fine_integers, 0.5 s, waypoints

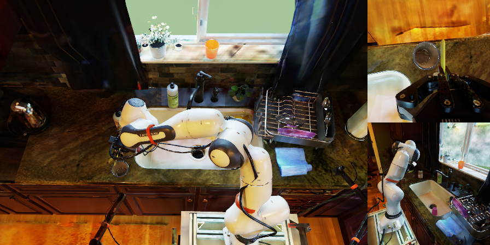R 298 621 163, -28 35 -89, 12 94 33, 6. Camera -267 269 1423, 52 3 -86, 5 -100 0
29788,62124,16283,-1016,-27893,-5001,649

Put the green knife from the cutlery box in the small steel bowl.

25501,63565,8410,-1083,-27998,-5210,0
